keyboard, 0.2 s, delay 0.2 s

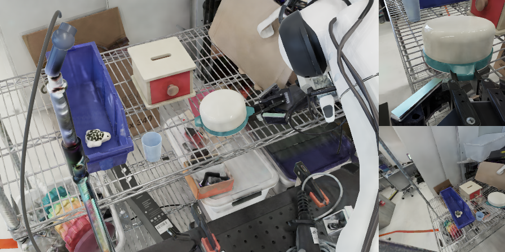R 166 829 831, -90 44 -4, -3 2 100, 25. Camera 856, 0 73 69, 100 0 0

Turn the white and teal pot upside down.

> x25
